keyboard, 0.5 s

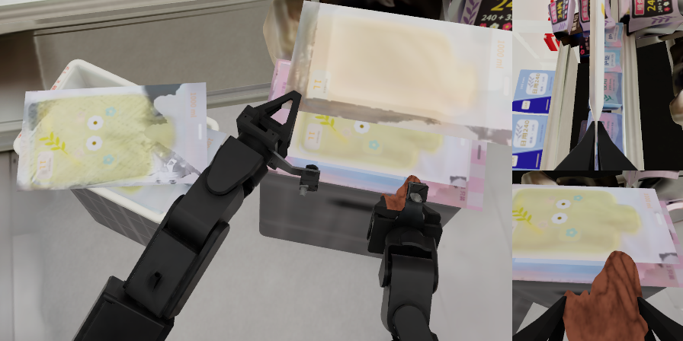R 235 980 326, 12 57 81, 99 -1 -14, 55. L 54 816 433, 59 -3 81, 4 100 1, 1. Camera 1542, 0 93 37, 100 0 0

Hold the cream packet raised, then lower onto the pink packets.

R> a10 f5 w72 x6 L> x1
